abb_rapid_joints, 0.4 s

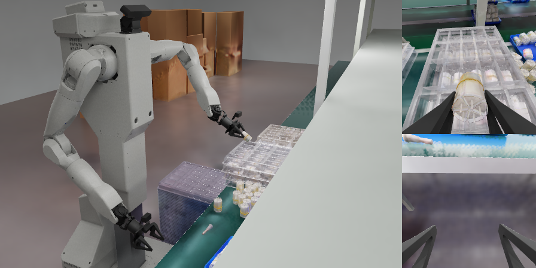R joints 31 -5 0 82 -5 16 -2, 347 -262 -53, 92 -3 -39, -3 -100 1, 90. L joints 42 87 -91 -109 78 -19 -20, 489 459 233, 88 -8 -46, -11 -99 -3, 40. Torso joints -182. Base. Camera 1109 -1408 955, -40 85 -34, 90 43 0
T_ROB_R: MoveAbsJ [30.9,-4.9,0.4,82.0,-5.4,15.7,-1.6], vmax, fine, tool0;
T_ROB_R: g_MoveTo 89.5;
T_ROB_L: MoveAbsJ [41.7,86.9,-90.9,-108.8,77.6,-18.7,-20.1], vmax, fine, tool0;
T_ROB_L: g_MoveTo 39.6;
Set_torso [-182.1];
Set_base [0.0,0.0,0.0];

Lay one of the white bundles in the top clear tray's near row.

T_ROB_R: g_MoveTo 89.3;
T_ROB_L: MoveAbsJ [40.3,87.9,-92.0,-103.7,79.0,-28.6,-15.5], vmax, fine, tool0;
T_ROB_L: g_MoveTo 28.0;
